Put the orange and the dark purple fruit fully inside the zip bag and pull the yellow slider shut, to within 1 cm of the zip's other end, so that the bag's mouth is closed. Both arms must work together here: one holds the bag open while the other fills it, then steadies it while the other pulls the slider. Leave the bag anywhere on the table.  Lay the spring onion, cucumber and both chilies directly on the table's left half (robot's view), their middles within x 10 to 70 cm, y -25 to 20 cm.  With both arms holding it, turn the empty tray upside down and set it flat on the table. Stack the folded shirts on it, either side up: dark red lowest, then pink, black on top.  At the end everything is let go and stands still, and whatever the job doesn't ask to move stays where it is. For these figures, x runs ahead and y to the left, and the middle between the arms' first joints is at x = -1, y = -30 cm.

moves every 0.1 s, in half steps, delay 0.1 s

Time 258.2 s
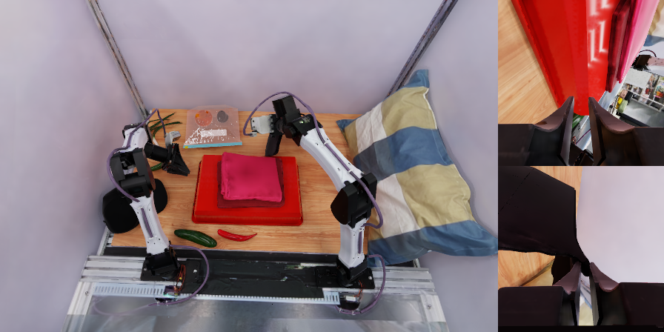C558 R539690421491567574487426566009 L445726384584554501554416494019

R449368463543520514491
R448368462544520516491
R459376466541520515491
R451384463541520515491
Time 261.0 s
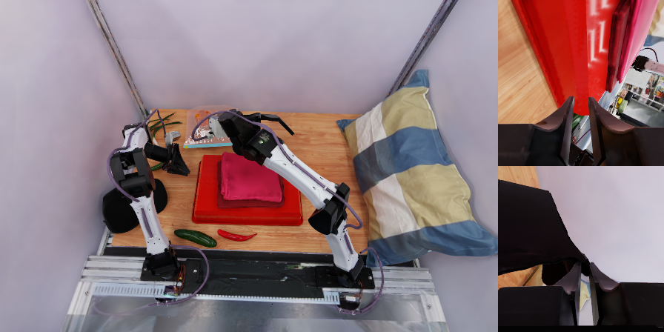C558 R510667405502540592499408540009 L445726384584554501554416494019

R502486499
R503488497
R503490497
R503492497
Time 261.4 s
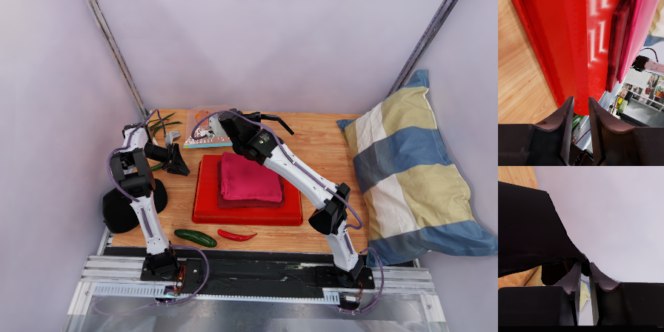C558 R510666405502539592500408539009 L445726384584554501554416494019

R502496499
hold
R496508502
R496510502
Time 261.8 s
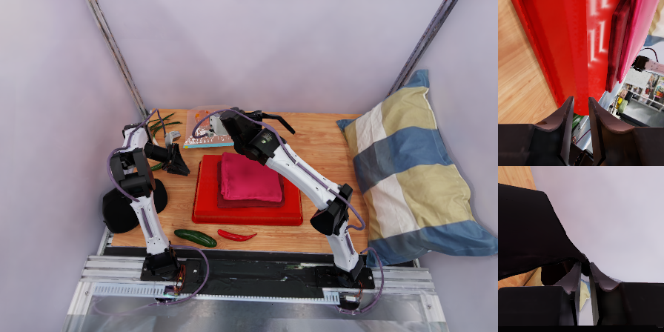C558 R511664405501538593501407538009 L445726384584554501554416494019

R496510502
R496510502
R496510502
R496510502
R499510503
R499508503
R499508503
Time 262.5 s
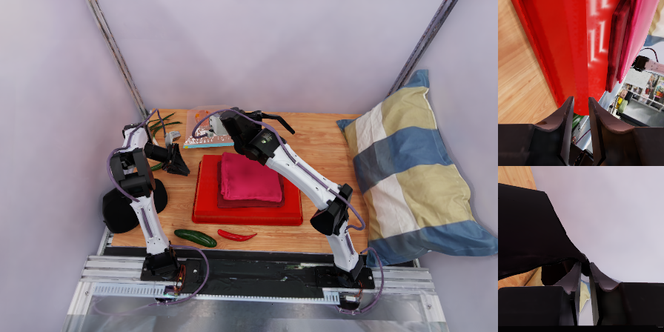C558 R510664405501538593501407538009 L445726384584554501554416494019

R499508503
R501508502
R501508502
R501506502
hold
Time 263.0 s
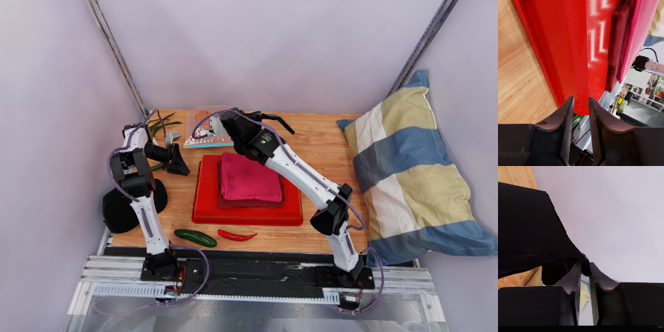C558 R510665405501538592501408538009 L445726384584554501554416494019

hold
hold
R477494488509488500491
R454486474516476502491
R432480460522464501491
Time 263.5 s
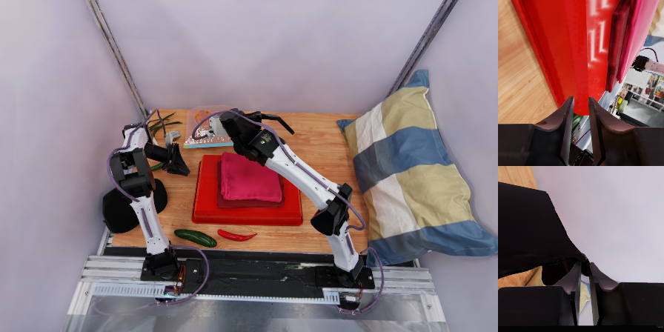C558 R510667405500538592499408538009 L445726384584554501554416494019

R415452450530456509491
R406438445531462515491
R408440444527472517491
R414450448522484514491
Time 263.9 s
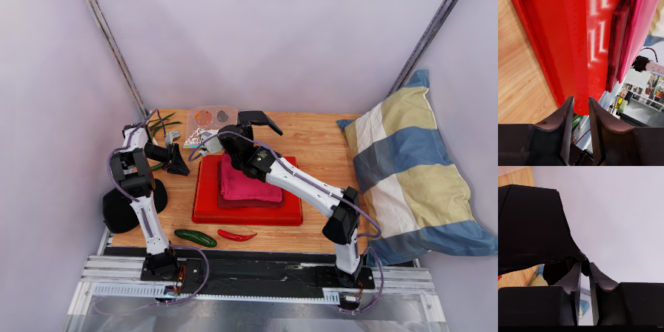C558 R499668398484531594492405530009 L445726384584554501554416494019

R422474447517490508491
R433492453513496505491
R442504462511500504491
R449514472509502500491
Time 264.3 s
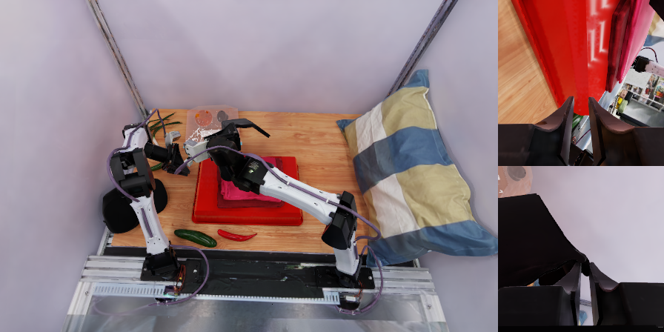C558 R488663389475523594495403522009 L445726384584554501554416494019

R462516484506502499491
R474520490
R484522494502506499491
R486528493502506499491
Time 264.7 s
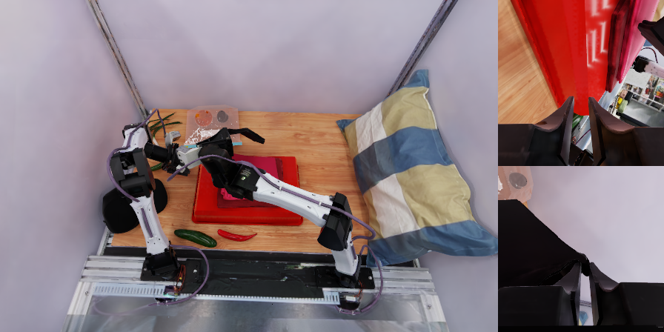C558 R483664386474520595496402520009 L445726384584554501554416494019

R485538491500506496491
R483544490500504496491
R481550491498504495491
R482552493498504495491
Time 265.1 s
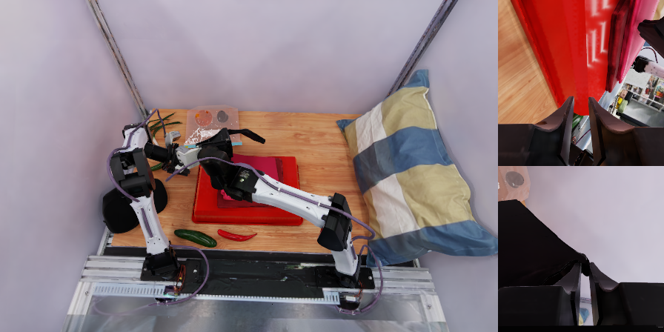C558 R483664385476518595498402518009 L445726384584554501554416494019

R482550493498504495491
R484546494498504495491
R485542496496502495491
R485540496496502495491
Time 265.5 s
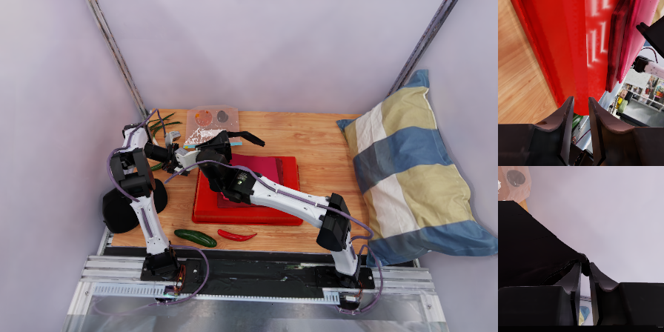C558 R483666385478518596498402518009 L445726384584554501554416494019

R488538497496500495491
R486538498496500495491
R486540498496500495491
R488536497496500495491
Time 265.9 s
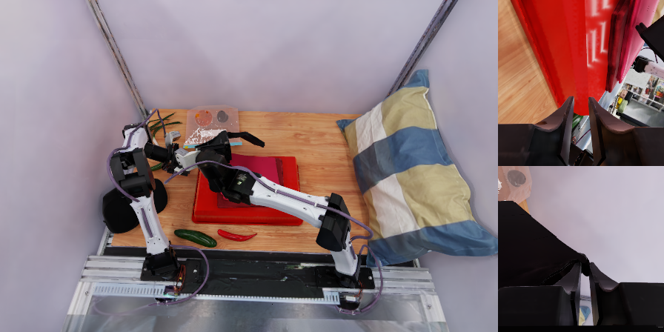C558 R482667385478518596498402518009 L445726384584554501554416494019

R489528496
R495516498
R498510501
R501508502
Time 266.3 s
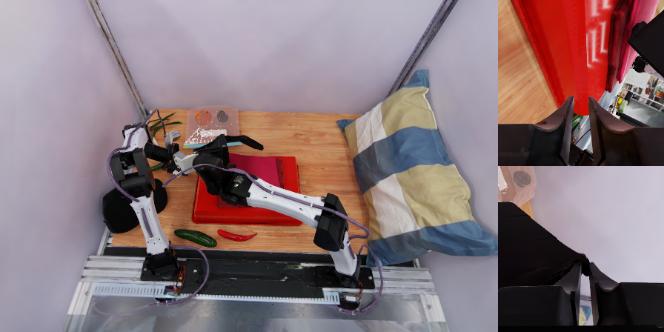C558 R481670384478519596497402519009 L445726384584554501554416494019

R501506502
R501506502
R501506502
R501506502
R501506502
R501506502
R500504500
hold
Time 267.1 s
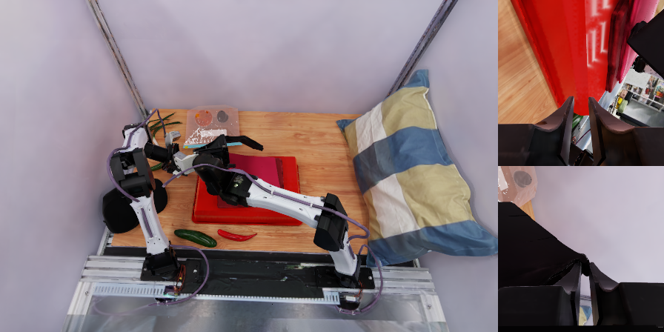C558 R481670384478519596497402519009 L445726384584554501554416494019

hold
hold
hold
hold
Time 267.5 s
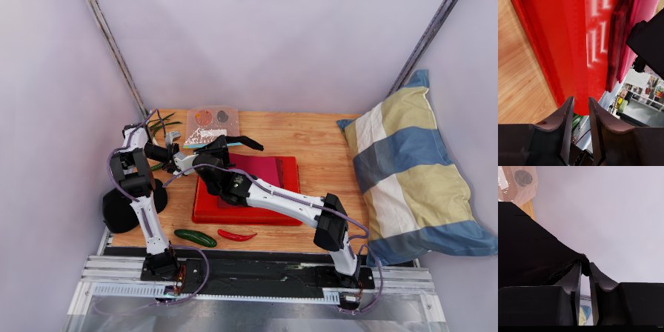C558 R481671384479520596496402519009 L445726384584554501554416494019

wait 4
R499480518502496499491
R500462535502494499491
R501442548504490500491
R503422557505490502491
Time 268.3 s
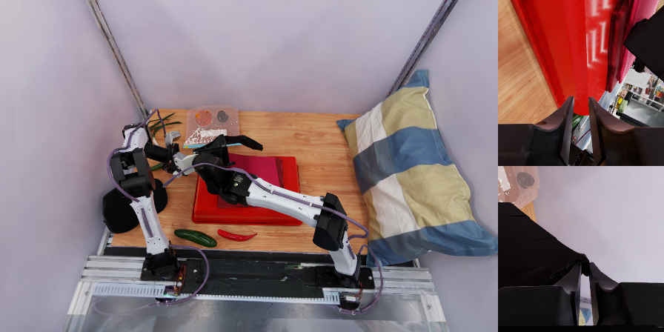C558 R480671386477521595495402520009 L445726384584554501554416494019

R505412557507488501491
R503404551508488503491
R502420530508488503491
R501436513508492503491
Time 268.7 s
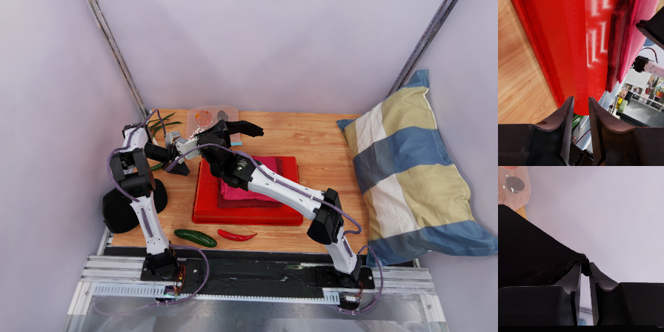C558 R480664395473522594494402521009 L445726384584554501554416494019

R504448500508496503491
R502446495509498505491
R502442495510498507491
R505442496510498509491
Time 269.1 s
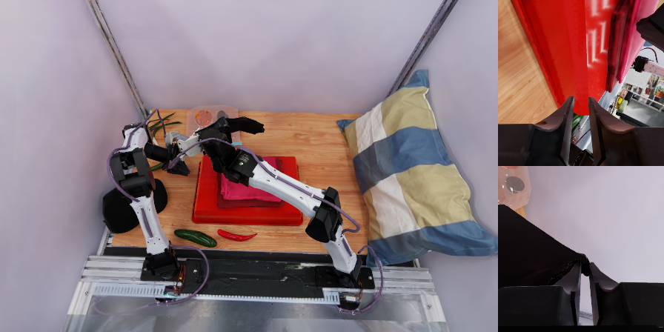C558 R481664397471524593491403522009 L445726384584554501554416494019

R505446496510500509491
R505456496508500508491
R505460496508500509491
R505468496506502508491
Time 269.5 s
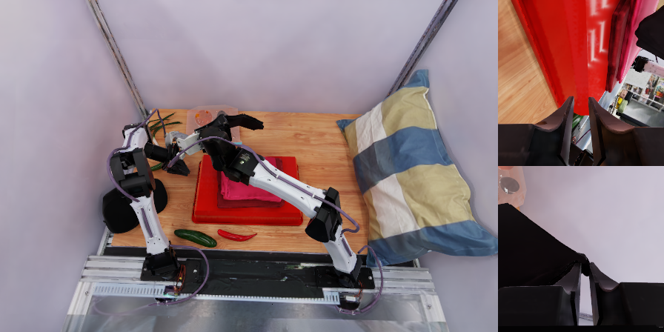C558 R480661397471522593491402520009 L445726384584554501554416494019

R505480496505502507491
R505482496502502505491
R505484496502502505491
R507486495
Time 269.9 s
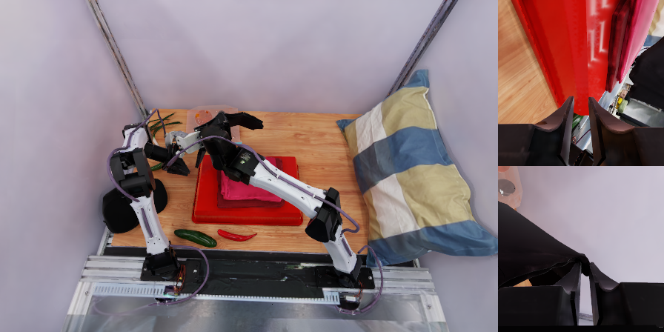C558 R480659397470520593493402519009 L445726384584554501554416494019

R505486496
R505488498
R505488498
R505490498
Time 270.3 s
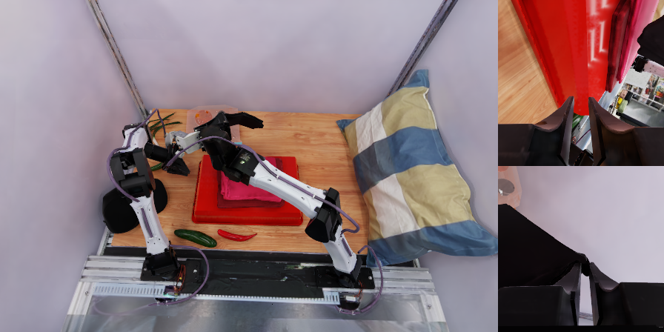C558 R480659397471520594493402518009 L445726384584554501554416494019

R504490498
R504490498
R504492498
R504494498
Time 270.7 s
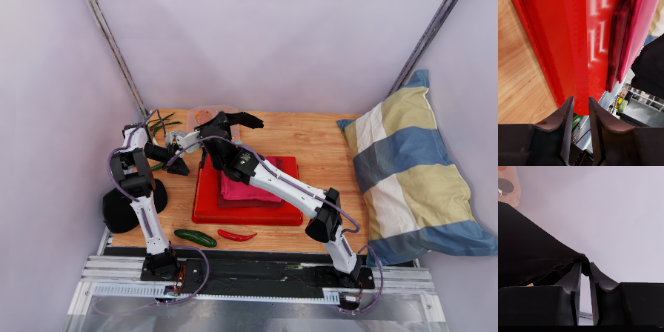C558 R481658397471519594493402518009 L445726384584554501554416494019

R502496499
hold
R498506501
R496508502
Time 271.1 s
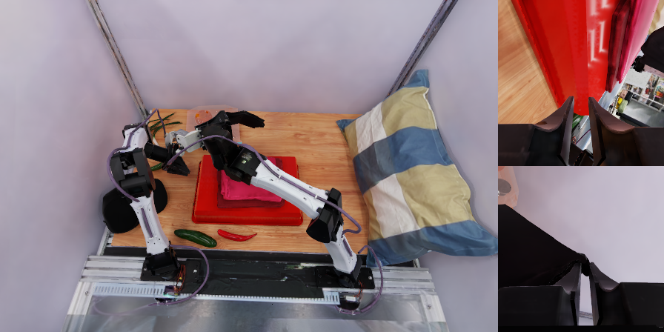C558 R481657397471518594494402517009 L445726384584554501554416494019

R496508502
R496508502
R498506501
R498506501
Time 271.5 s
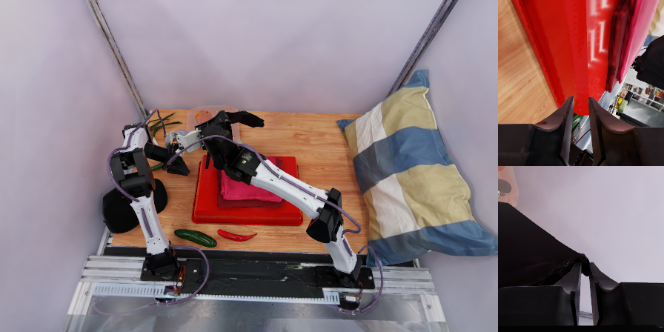C558 R481657397471518594495402518009 L445726384584554501554416494019

R498506501
R498506501
R498506501
R498506501
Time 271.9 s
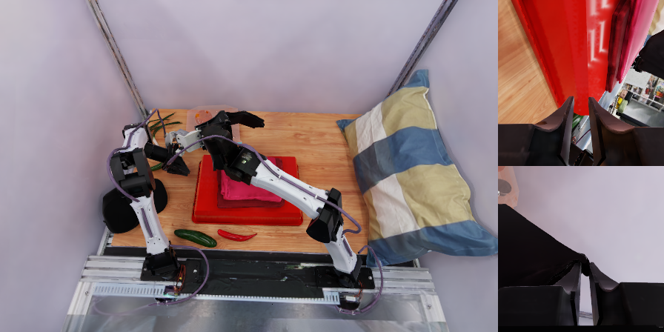C558 R481657397471518594495402518009 L445726384584554501554416494019

R498506501
R498506501
R498506501
R498506501
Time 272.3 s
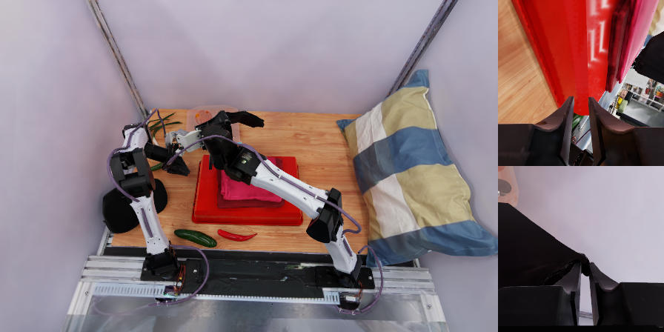C558 R481657397471518594495402518009 L445726384584554501554416494019

R498506501
R498506501
R498506501
R498506501
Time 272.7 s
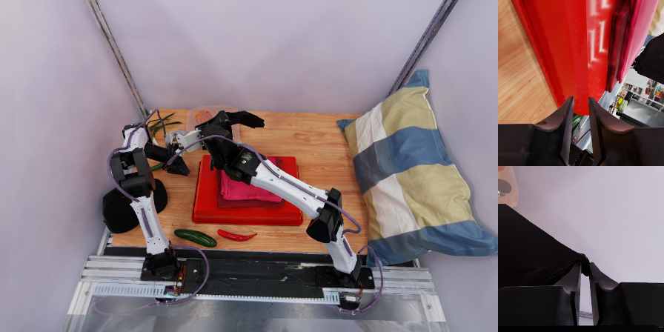C558 R481657397471518594495402518009 L445726384584554501554416494019

R498506501
R498504501
R498506501
R498506501
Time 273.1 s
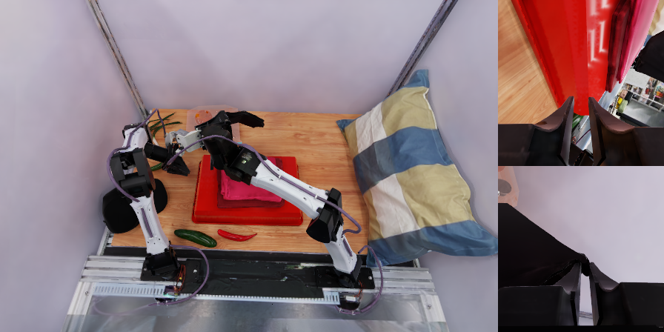C558 R481657397471518594495402518009 L445726384584554501554416494019

R498506501
R498504501
R498504501
R498504501
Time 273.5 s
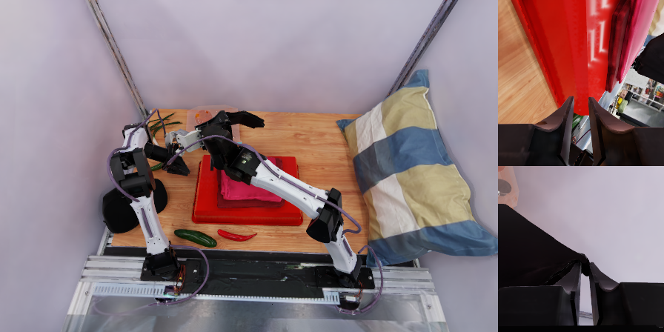C558 R481657397471518594495402518009 L445726384584554501554416494019

R498504501
R498504501
R498506501
R498504501
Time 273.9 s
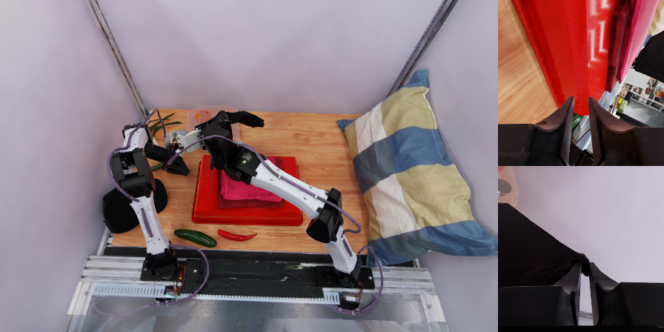C558 R481657397471518594495402518009 L445726384584554501554416494019

R498504501
R498504501
R498504501
R498504501
R498504501
R498504501
R498504501
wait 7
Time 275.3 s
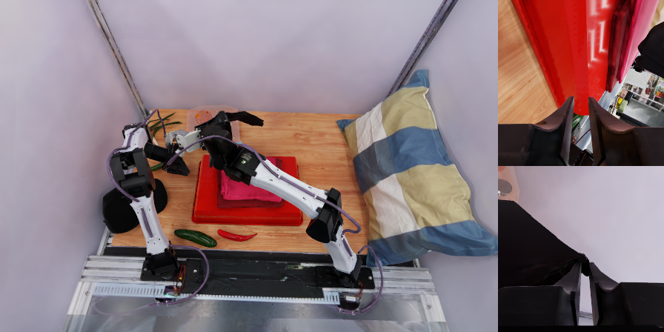C558 R481657397471519594495402518009 L445726384584554501554416494019

hold
hold
hold
hold
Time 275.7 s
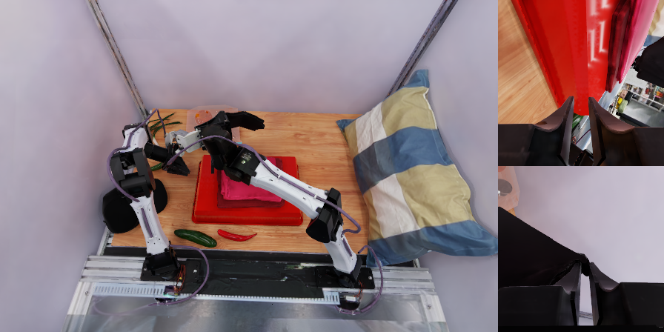C558 R481657397471519594494402518009 L445726384584554501554416494019

hold
hold
hold
hold
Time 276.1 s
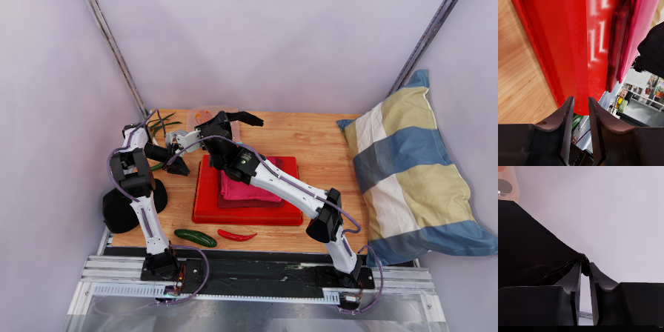C558 R481657397471519594494402518009 L445726384584554501554416494019

hold
hold
hold
hold
